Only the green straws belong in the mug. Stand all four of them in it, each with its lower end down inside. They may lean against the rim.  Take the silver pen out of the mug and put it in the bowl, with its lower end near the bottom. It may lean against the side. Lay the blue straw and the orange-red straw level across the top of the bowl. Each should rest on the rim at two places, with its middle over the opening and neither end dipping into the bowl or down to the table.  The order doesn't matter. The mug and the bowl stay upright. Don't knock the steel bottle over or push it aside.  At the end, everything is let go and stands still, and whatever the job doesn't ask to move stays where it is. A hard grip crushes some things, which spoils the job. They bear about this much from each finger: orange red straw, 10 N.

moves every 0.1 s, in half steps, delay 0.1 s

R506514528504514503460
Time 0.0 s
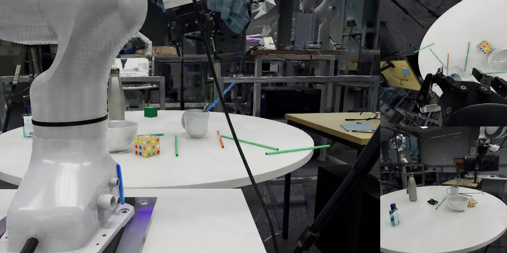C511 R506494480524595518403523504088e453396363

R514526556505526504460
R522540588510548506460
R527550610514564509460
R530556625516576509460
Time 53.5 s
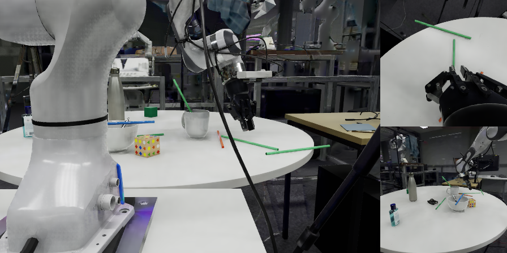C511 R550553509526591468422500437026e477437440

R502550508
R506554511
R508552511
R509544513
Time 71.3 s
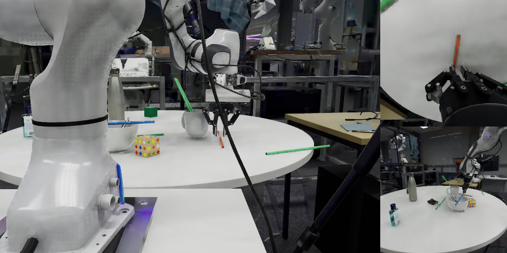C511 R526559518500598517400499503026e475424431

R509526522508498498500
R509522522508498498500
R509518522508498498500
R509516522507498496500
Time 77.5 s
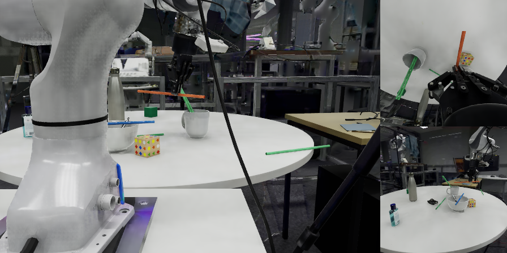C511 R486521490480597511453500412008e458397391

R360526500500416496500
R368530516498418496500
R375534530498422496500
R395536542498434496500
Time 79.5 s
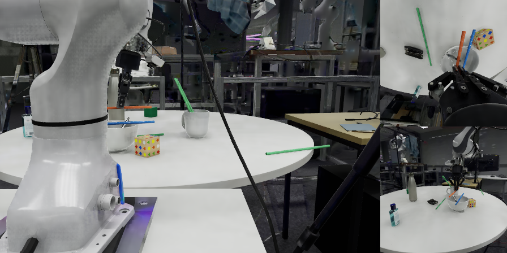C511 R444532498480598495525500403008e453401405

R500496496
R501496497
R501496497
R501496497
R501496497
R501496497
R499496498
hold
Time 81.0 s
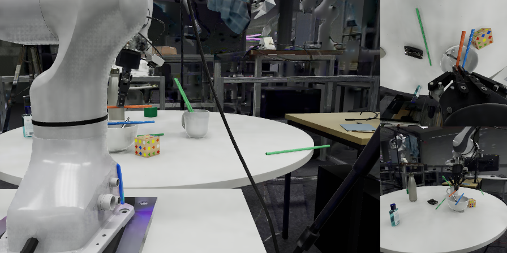C511 R444532498480598494525499403008e453401404

R509558504503502501500
R507560510
R507556512
R503544514
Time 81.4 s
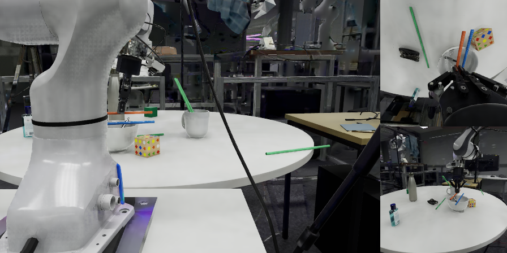C511 R445537496480598493524498403008e454402406

R501532515507498501500
R501524515507498501500
R501518515507498501500
R500516513507498501500
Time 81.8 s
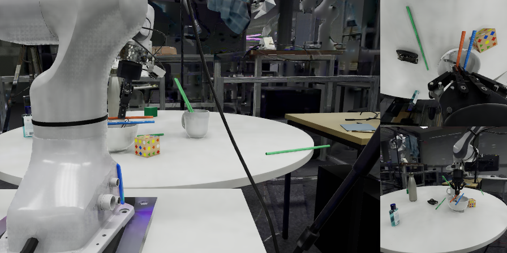C511 R446540496480598493523498403008e454403409

R500514513507498501500
R500514513505498502500
R498514510
R497510506
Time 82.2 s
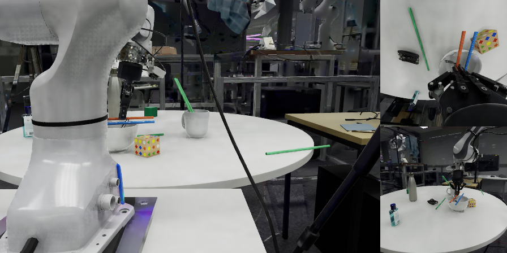C511 R446541497480598495524499403008e454403409

R497506506
R496500505
R496498505
R496496502
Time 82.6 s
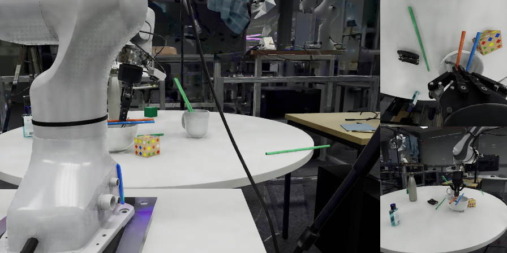C511 R446542498480598495524500403008e454404410

R496496502
R497496504
R499496503
R498496501
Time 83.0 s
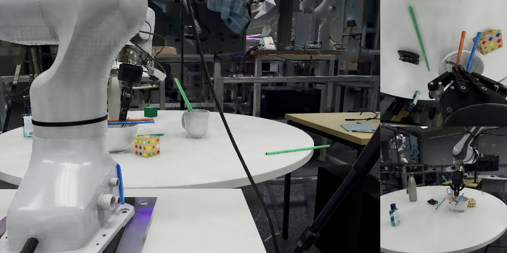C511 R446542498480598496524501403008e454404410

hold
hold
hold
R499498498500500500518
R499498498500500500518
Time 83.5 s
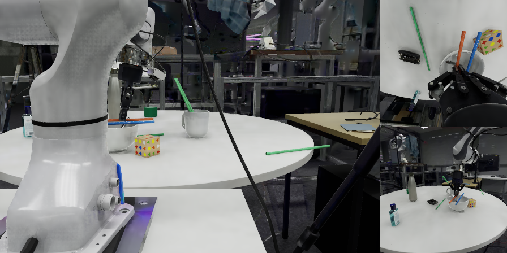C511 R446542498480598496524501403009e454404410

R499498498500500500515
R499498498500500500506
hold
hold
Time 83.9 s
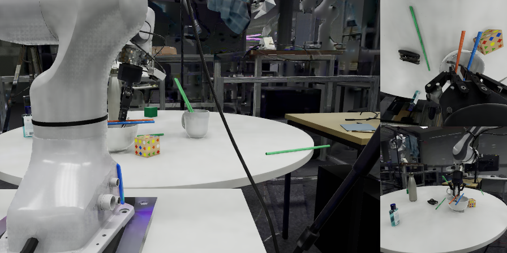C511 R445542498479598496524501403026e454404410

R496472502502498490500
R494448506504498482500
R469434535509496461500
R446430556513494443500
R420466579517494430500
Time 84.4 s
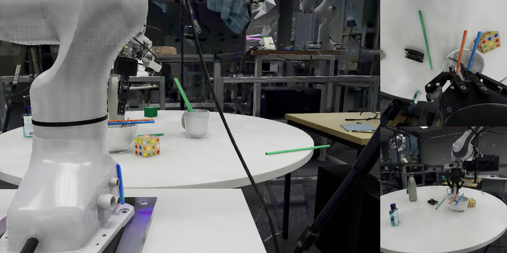C511 R442535503493600500527502404026e451403408

R407504594520494426500
R416548597521496428500
R430582603522498430500
R457602593520500435500
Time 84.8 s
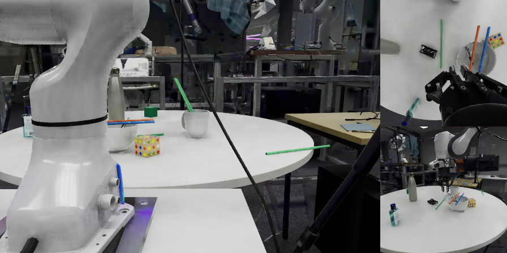C511 R428533512525596510533501406026e443405412

R473608582519500442500
R492594566515500456500
R502578551514500467500
R510548540511502478500
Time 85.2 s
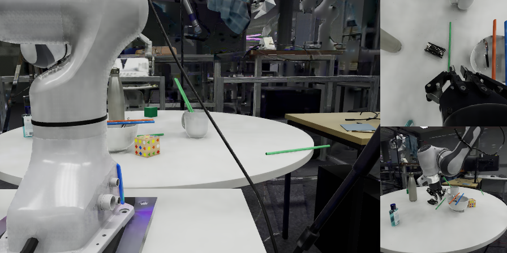C511 R421549520548586517535499406026e432417426

R514522531508502485500
R515506524506502490500
R512500518506500490500
R512500514507500492500
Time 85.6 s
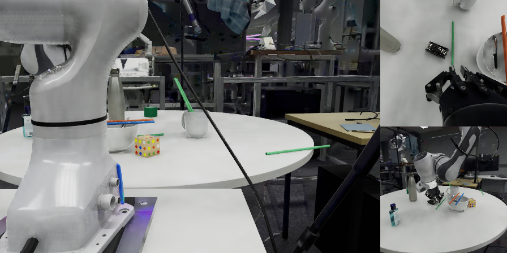C511 R421552522551584518534499406026e430421429

R510502510504500491500
R508504507503500494500
R503506505
R502504504
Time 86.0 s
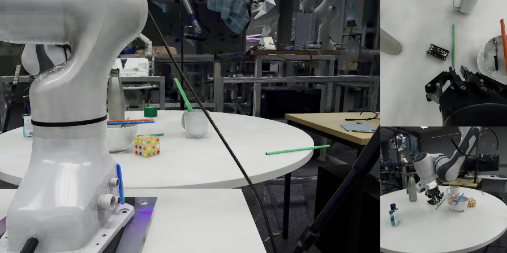C511 R422552524554582520534500406026e429422430

hold
hold
hold
hold
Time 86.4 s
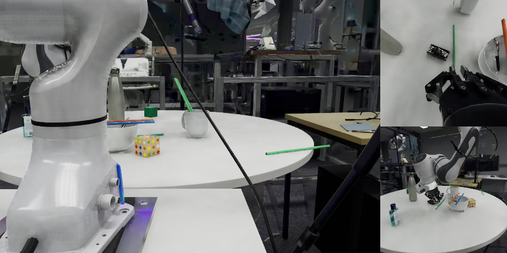C511 R423552524554582520534500406026e429422430

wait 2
R499512498
R500524500
R500538500
R499548503
R496548505
R495544507
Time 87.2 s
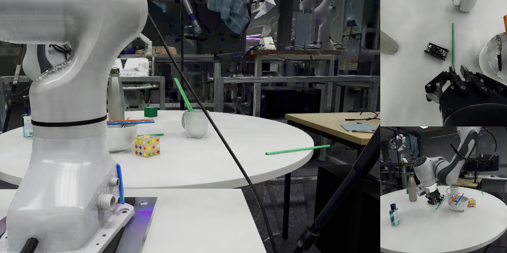C511 R423556523555581519534499406026e428424432

R491534509
R492528511
R492520511503498505500
R491518509503498505500
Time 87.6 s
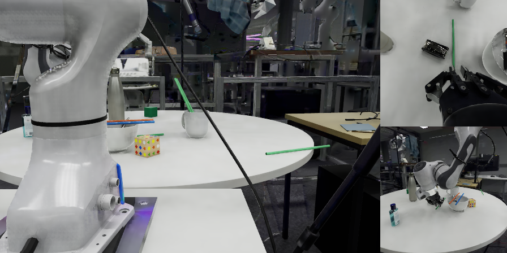C511 R424560523556581518533498406026e427427434

R491514509503498505500
R491512509503498505500
R491510509503498505500
R490510507503498505500
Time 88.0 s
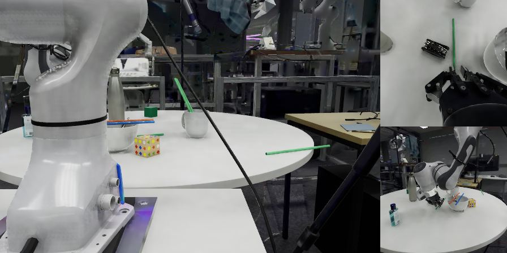C511 R424561523556581518533499406026e427428434

R492508506503498505500
R492508506503498505500
R494508506
R496506502
hold
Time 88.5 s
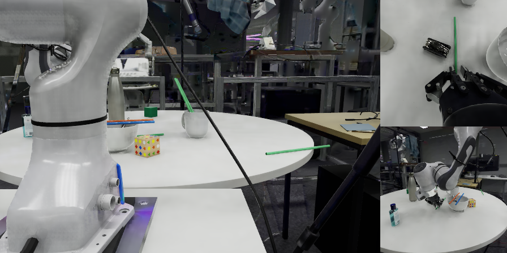C511 R423562524554582520534500406026e427428434

hold
hold
hold
R502498499500500500482
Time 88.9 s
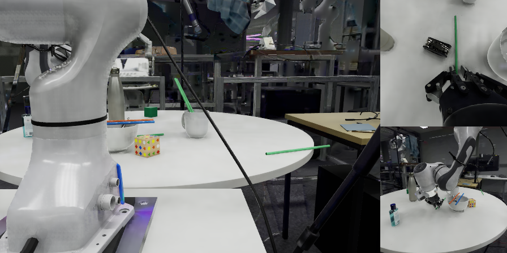C511 R422562524554582520534501406026e427428434

R502498499500500500482
R502498499500500500485
R501498497500500500494
hold
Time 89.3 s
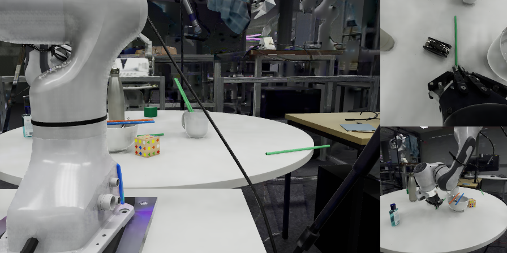C511 R423562524554582520534501406008e427428434

hold
R495492491
R491486487
R486474478
R483464473
R487444466
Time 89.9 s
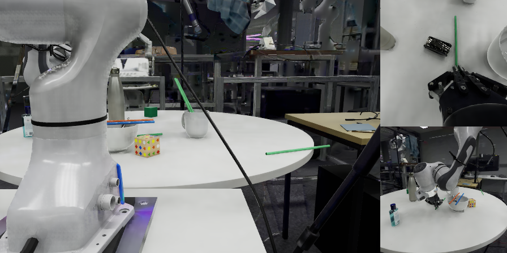C511 R421561524554582521534501406008e427427433

R493430461
R514394458
R533364455495504498500
R562340458493504499500
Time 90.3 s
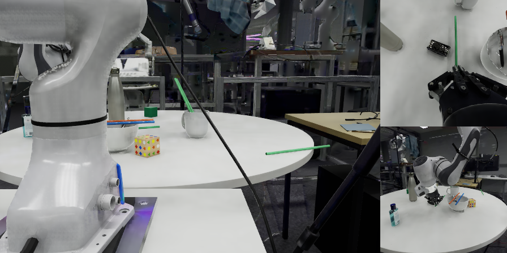C511 R420553523553581523535504406008e428422429

R582330463490502503500
R603332468483502520500
R613340470477500537500
R618350476471496556500
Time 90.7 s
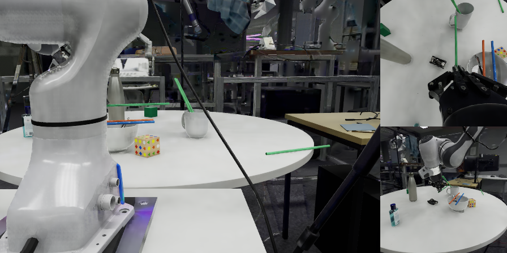C511 R433526522549585519533503406008e438409416

R617356481470492568500
R612364488471486577500
R608370495470480579500
R606376503467476579500
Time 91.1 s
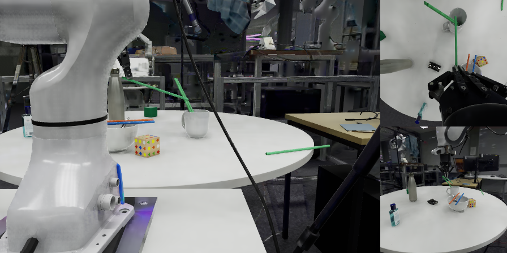C511 R452507521520598508533501405008e449402406

R602378514465474580500
R597386525465474580500
R592402537466474577500
R559438543477478560500
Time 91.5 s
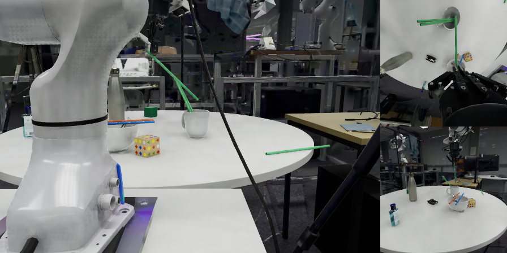C511 R472488518484598492538498408008e458404409

R556460550482480551500
R554466546483480545500
R544484540487482539500
R540502537492484532500
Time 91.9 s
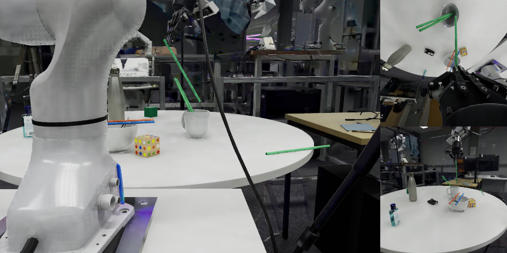C511 R485481522463590479543497410008e469416425

R520508530497486524500
R501502522500486518500
R485490515504488516500
R480482509503488514500
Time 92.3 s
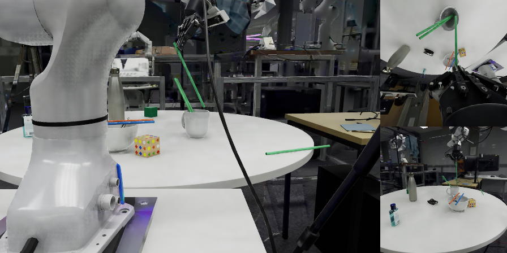C511 R490485525459588476545496411008e474426433

R480478504503490514500
R482480500503490514500
R488488502504492512500
R494494501503496510500
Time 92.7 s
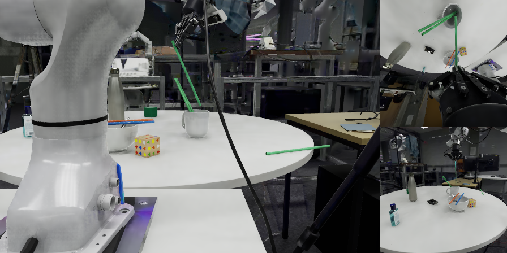C511 R488483525457587475548499412008e475427435

hold
hold
hold
hold
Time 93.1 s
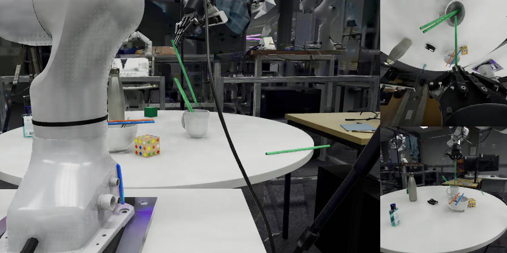C511 R488483525454585475549501413008e476428435

hold
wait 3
R504526500
R509552500
R514584501
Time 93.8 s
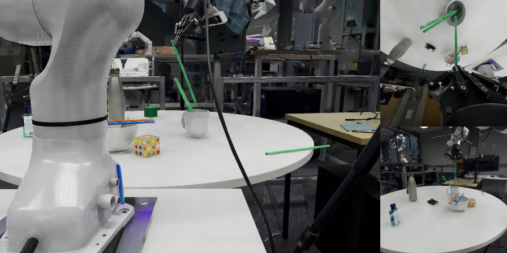C511 R487483525454585475549501413008e476429435

R522608504
R524610503
R527604499
R524582499502498495500
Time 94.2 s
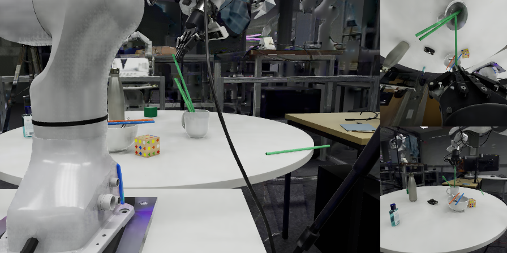C511 R489496526453584474548501412008e477430436

R522562499503498494500
R520544499502498492500
R520534499502498492500
R517524498502498492500
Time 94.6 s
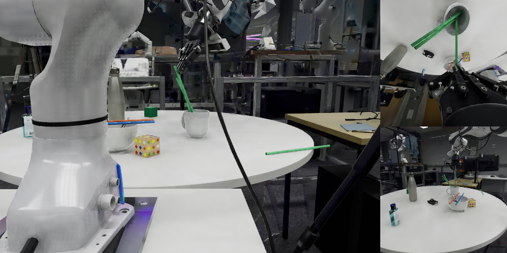C511 R490505526452584474548501412008e478432437

R517520498502498492500
R517516498502498492500
R517514498502498492500
R516514496503498494500
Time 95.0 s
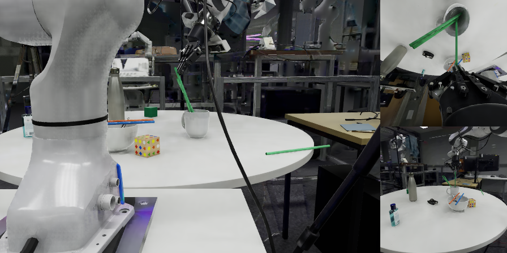C511 R490506526453584474548501412008e478432437

R512512496502498495500
R506506494
R503500496
R500494496
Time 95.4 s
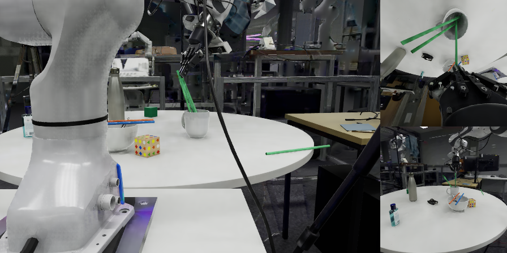C511 R492508526455585475549500413008e478432437

R498494496
R498494496
hold
hold
